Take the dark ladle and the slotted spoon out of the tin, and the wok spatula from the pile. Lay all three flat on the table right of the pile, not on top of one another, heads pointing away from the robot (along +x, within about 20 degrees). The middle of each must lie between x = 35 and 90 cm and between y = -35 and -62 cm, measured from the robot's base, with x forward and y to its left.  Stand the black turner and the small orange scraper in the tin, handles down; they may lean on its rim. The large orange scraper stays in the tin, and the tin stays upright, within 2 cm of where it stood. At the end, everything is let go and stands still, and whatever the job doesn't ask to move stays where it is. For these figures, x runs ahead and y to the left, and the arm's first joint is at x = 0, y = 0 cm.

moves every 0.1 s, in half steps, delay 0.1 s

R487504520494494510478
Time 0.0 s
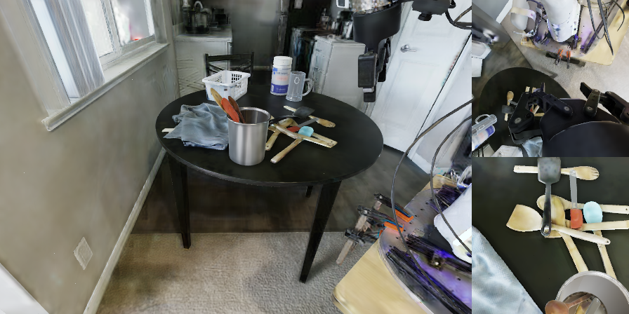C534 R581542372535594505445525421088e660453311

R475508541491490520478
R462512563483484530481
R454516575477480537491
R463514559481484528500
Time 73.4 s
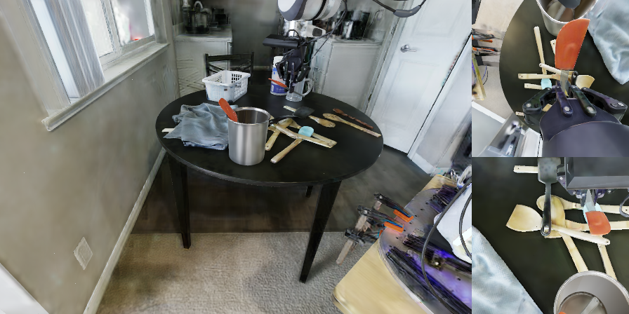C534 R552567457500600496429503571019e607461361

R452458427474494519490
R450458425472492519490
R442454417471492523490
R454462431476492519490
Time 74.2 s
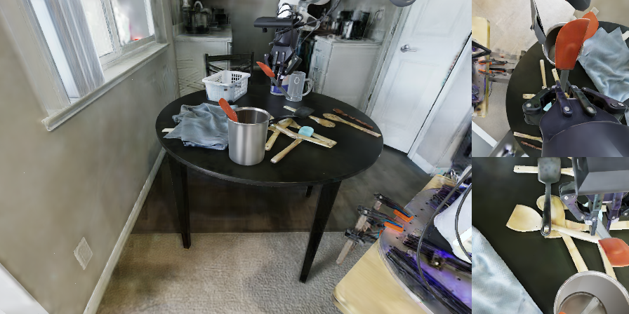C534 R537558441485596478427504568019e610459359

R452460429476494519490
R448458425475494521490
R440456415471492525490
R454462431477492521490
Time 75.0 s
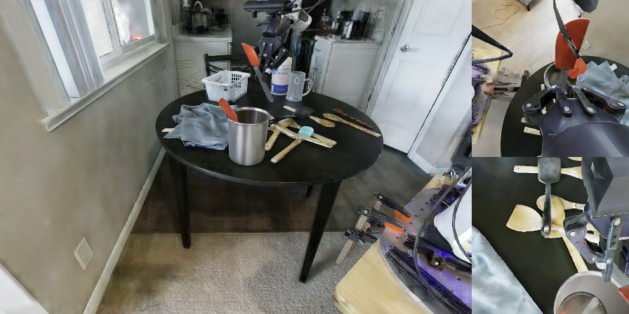C534 R520548423470586459424504565019e611459359

R452464431477492521490
R448464429475492523490
R440460421471492525490
R454466435477494521490
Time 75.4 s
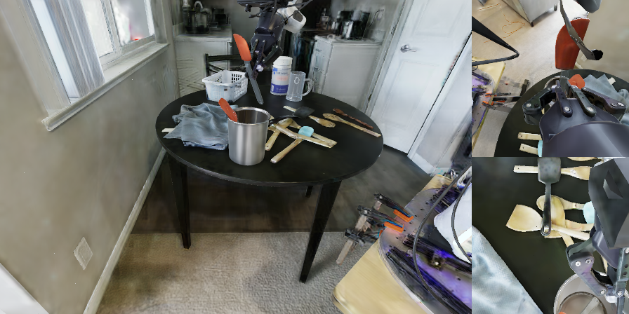C534 R512544415463579451423504564019e610459359

R450474435475492521490
R444480431473492523490
R448486435473492523490
R467524459478494517490
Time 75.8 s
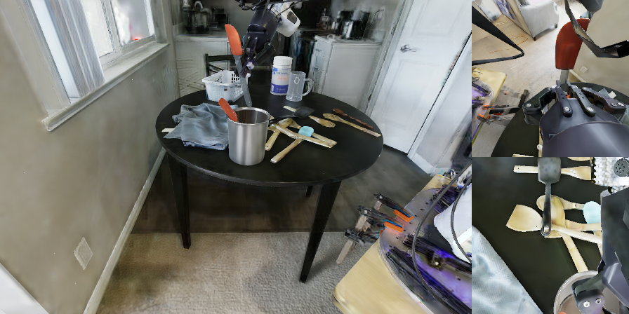C534 R505541407458572444422503562019e610459359

R487556480484494512490
R500554492488496508490
R508566500490496508490
R510572502492498508490
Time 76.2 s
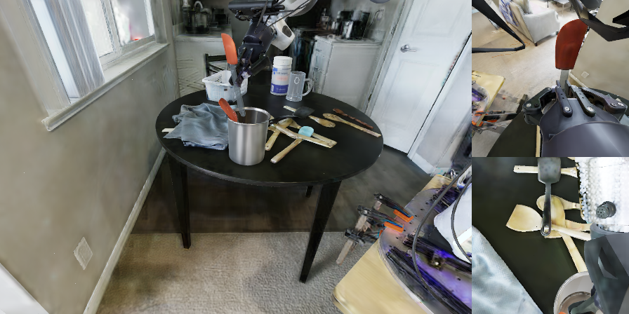C534 R503548405457567440421504561019e606462361

R508556498494498508490
R508564500494498506490
R508572504496500506490
R504560502496500506490
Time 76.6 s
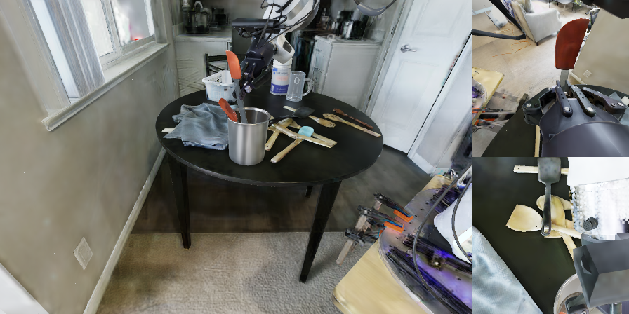C534 R506558407458566438420504560019e604464364

R506568504496502508490
R506568506496502508490
R504556502498502508490
R504552502498502506490
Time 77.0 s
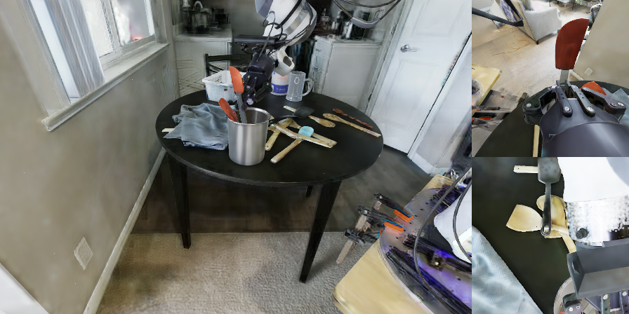C534 R508569409457566438420505560019e601468366

R502546500498500506490
R498536498498500506490
R498534498498502508490
R496530500498502508490
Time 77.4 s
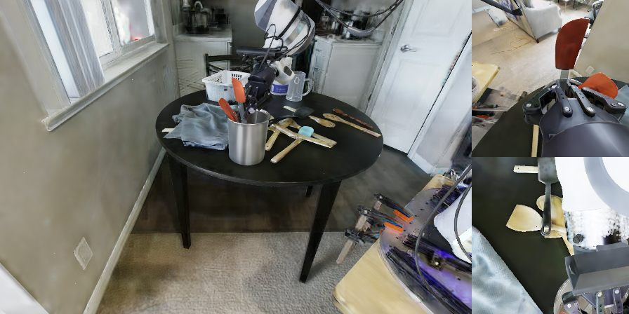C534 R509575410458566438420505559019e599470368

R496526498498502508490
R498524498498502506490
R498522498498502506490
R496516496498502506490
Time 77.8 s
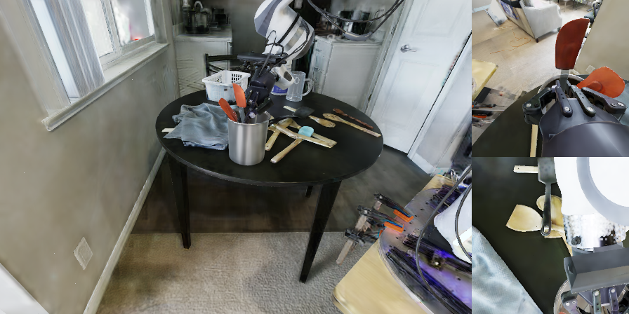C534 R510579411458566438420505560019e598471369

R494514496498502506490
R494514496498502506490
R494512496498502508490
R494510496498502508490
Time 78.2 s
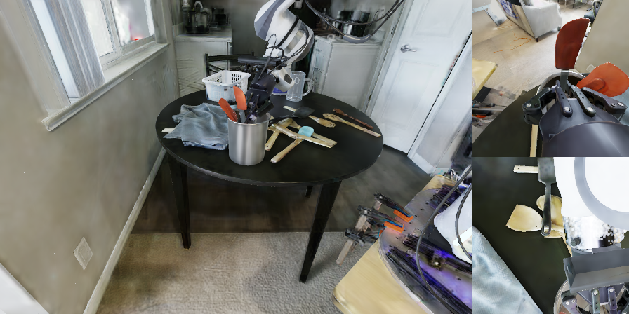C534 R510580411458566438420505560019e597472370

R494508496498502506514
R494506494498502506512
R492504494498500506512
R492502494498500506500
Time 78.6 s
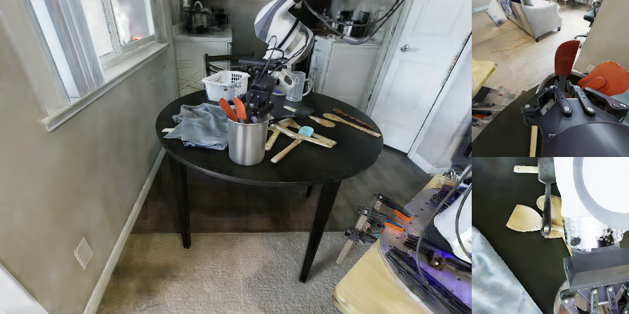C534 R510581412457566438420505560029e597473370

R492502494498500506500
R494502494
R496502496
R500502496
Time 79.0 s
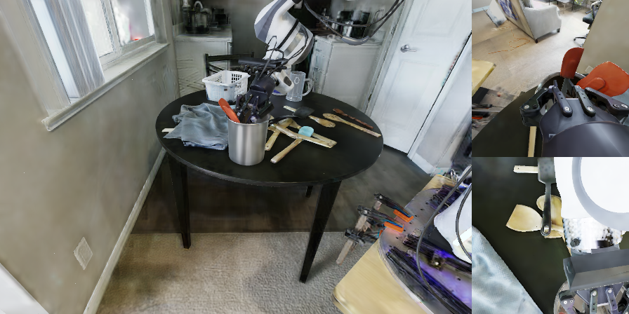C534 R509581411456564438420503560031e597473370

R500502496
R502502496
R502502496
R502500496
R502500496
R502500496
R502500496
R502500496
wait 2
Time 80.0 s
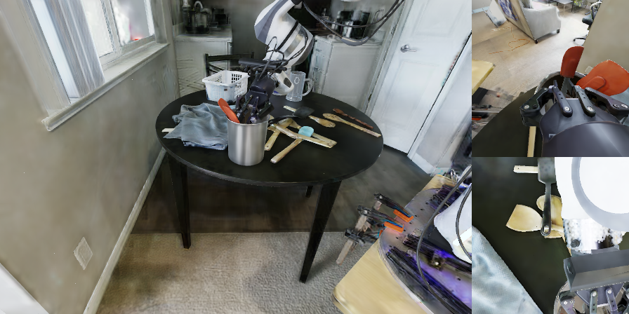C534 R509582411455564437420503560031e597473371

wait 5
R512478514
R521460527
R531440543
R537426557502502498500
R546420575508504494522
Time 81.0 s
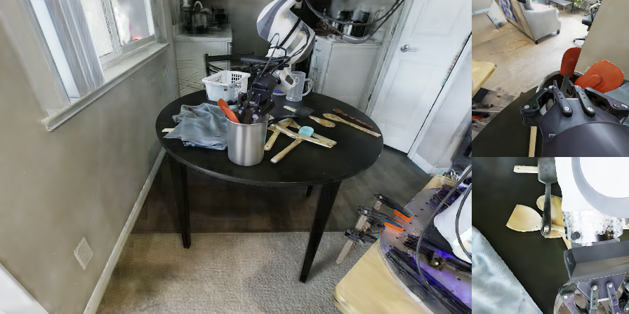C534 R511579413455563437420503560031e598472371

R552420587512506488522
R556442591514506484518
R558462591514506482509
R558484591514506482500
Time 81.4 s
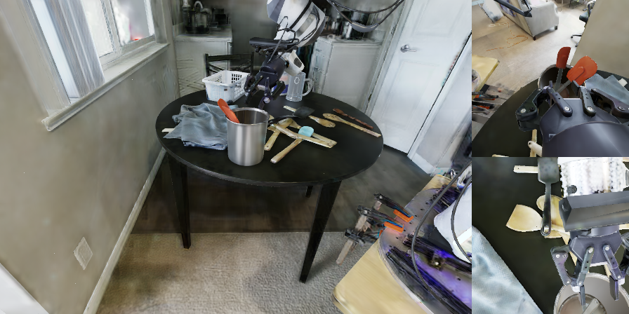C534 R518569425455568442421501562052e602469371

R542494567510506484500
R542502567510506486500
R544508573510506484500
R550514587512506484500
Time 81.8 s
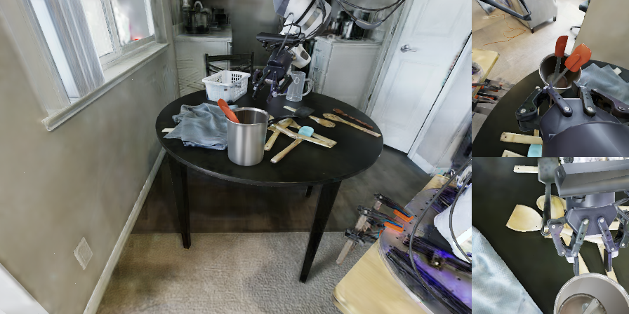C534 R526568434458573447423501563053e604469373

R538514575510506486500
R540518579510506486500
R544522583512506484500
R550524593514506484500
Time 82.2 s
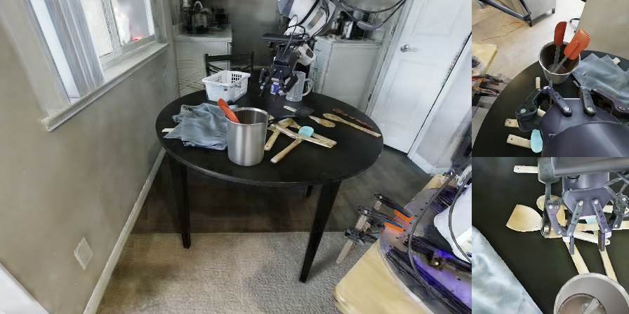C534 R533571443460578451424502565053e605470375

R538518579512504486500
R538520583512506486500
R542522587514504486500
R550526597516506486500
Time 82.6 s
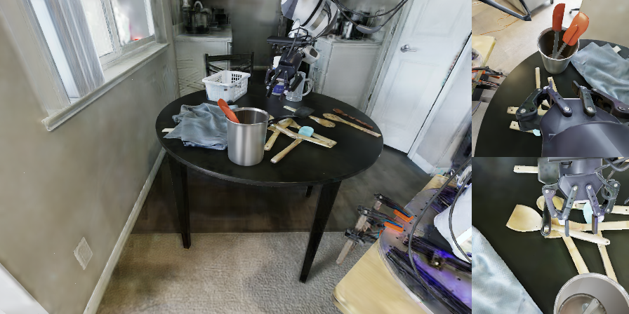C534 R540573452463581455426503567053e605473379

R538522581514504488500
R540524585514504488500
R544526589516504488500
R551528599518504486500
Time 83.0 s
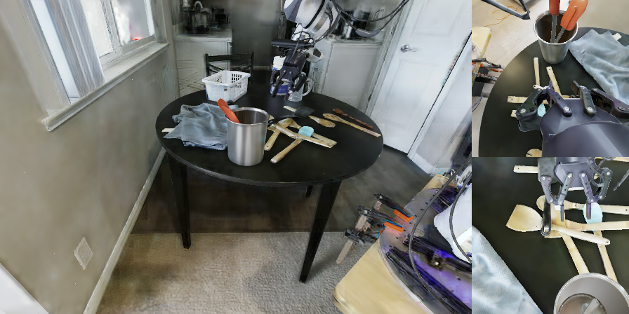C534 R546576461465584459427503569053e605475382

R540524583514502488500
R542524585514502488500
R546526589514502488500
R553528599516502488500
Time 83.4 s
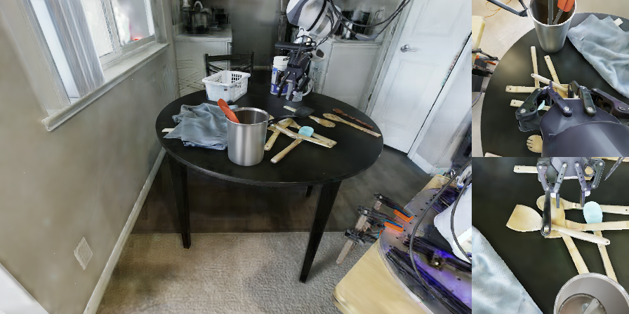C534 R553579469468587463429504570053e605479386

R542522583514500490500
R544524585516500490500
R546526589516502488500
R555528599518502486500
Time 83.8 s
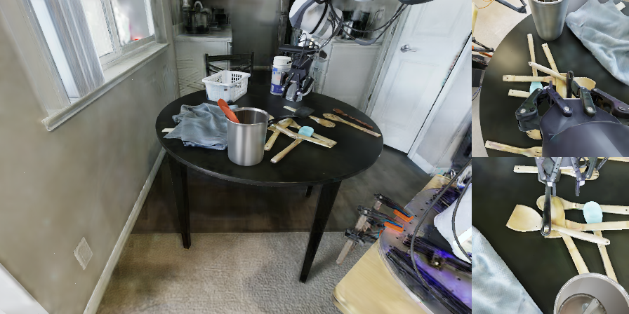C534 R559583478471590468430503572053e605483390

R542522583514502488500
R544524585514502488500
R548526591516502488500
R555528601516502486500
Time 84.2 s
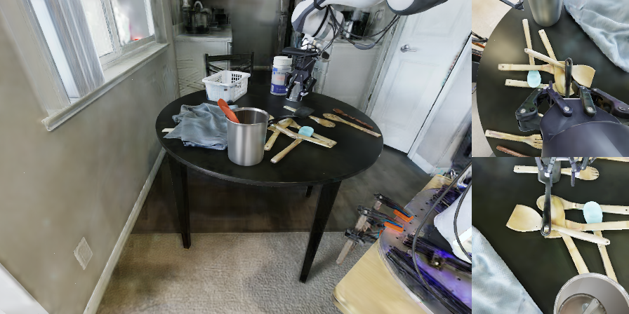C534 R565586486473592472432503573053e606486393

R544522583514502488500
R546524585514502488500
R548526589516502488500
R550526593516502488500
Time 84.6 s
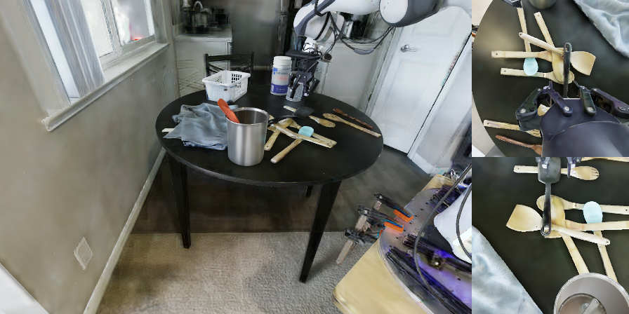C534 R572589496477595477433502574053e607492398

R542524583514502490500
R534532569512502490500
R523538555510500492500
R515540548510500492500
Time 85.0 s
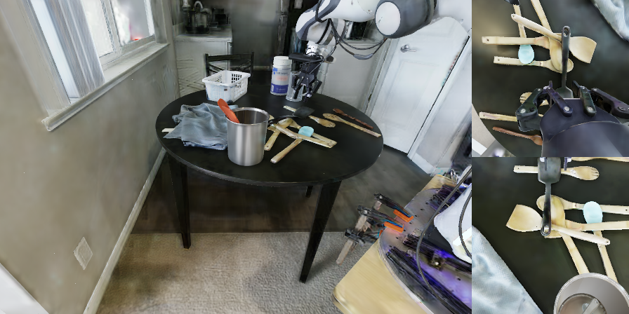C534 R577593503479596480434501575053e609497401

R513536542508500494500
R511530540508500494500
R511524538508500496500
R509520536508500496500
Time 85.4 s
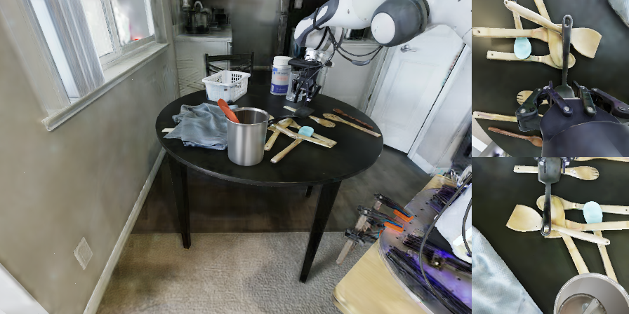C534 R579599505482596481434502575053e609501403

R509518534508500496500
R509518534508500498500
R509516532506500498500
R507510530506500498500
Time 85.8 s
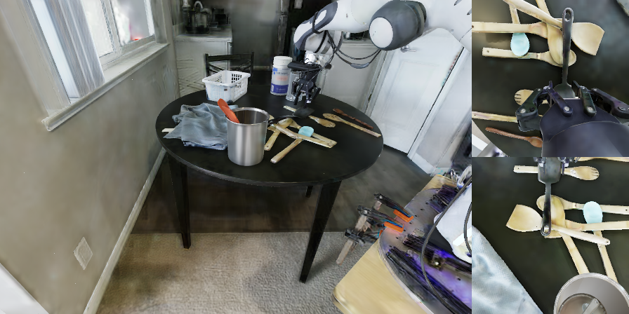C534 R580601506482597482434502575053e609503404

R505506528506500498500
R503502526506500498500
R503500526
R503500526
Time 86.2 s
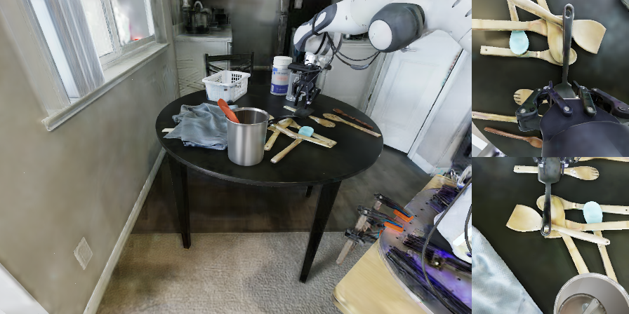C534 R580602507483597482434502575053e609504404

R503502522
R502502516
R500502508
hold
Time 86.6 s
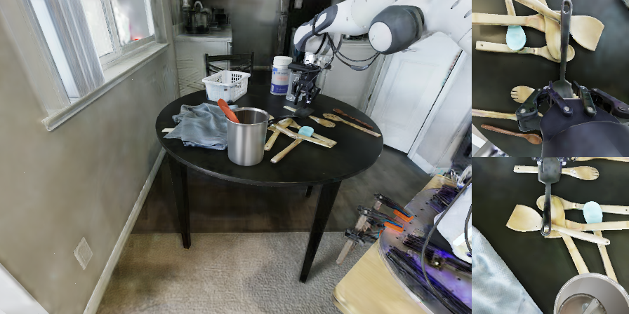C534 R581602510483597484433500574053e610505405

hold
hold
hold
hold
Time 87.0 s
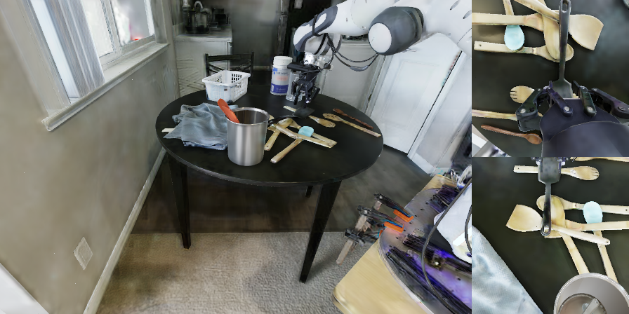C534 R580602510483597485434501575053e610506405

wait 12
R486518488
R472534481
R463538479
R462544481
